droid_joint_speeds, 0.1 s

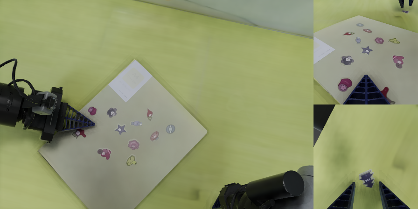R joints -38 -67 71 -126 -61 58 -140, 159 -152 27, -18 33 -93, 89 46 -1, 39. L joints -41 55 -85 -53 0 -64 55, 301 171 26, 7 -92 -38, -100 -7 0, 0. Camera 162 -12 823, 26 5 -96, 21 -98 0

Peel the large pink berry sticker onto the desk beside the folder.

[-0.03, -0.01, -0.02, -0.06, -0.01, 0.02, 0.02, 0.63, 0.00, 0.00, 0.00, 0.00, 0.00, 0.00, 0.00, 1.00]
